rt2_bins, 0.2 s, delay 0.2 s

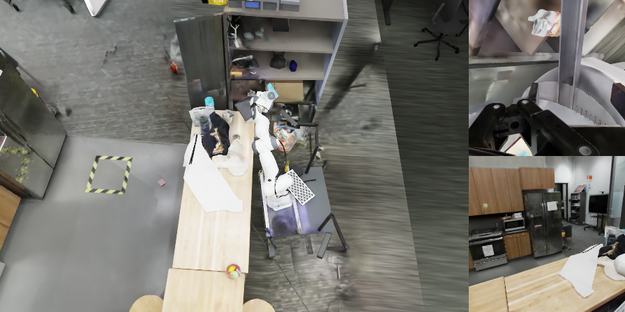R -8 -877 291, 11 -56 -82, -47 70 -54, 74. Camera 425 956 2787, -5 -46 -89, -99 11 -1

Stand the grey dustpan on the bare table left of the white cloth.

0 129 122 119 128 128 128 77
